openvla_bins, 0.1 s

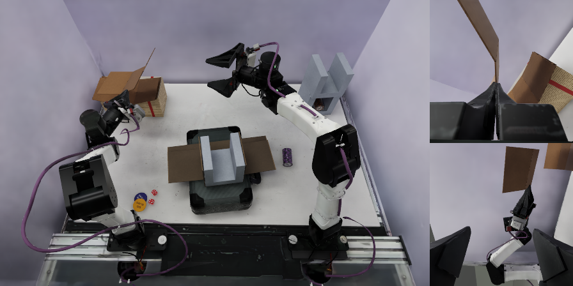R -11 -224 830, -90 -36 25, 2 54 84, 91. L -311 -176 922, 45 -81 37, 50 57 64, 2. Camera 949, -2 -54 -84

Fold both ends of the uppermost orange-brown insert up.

128 128 128 128 128 128 255 134 126 125 122 152 117 0
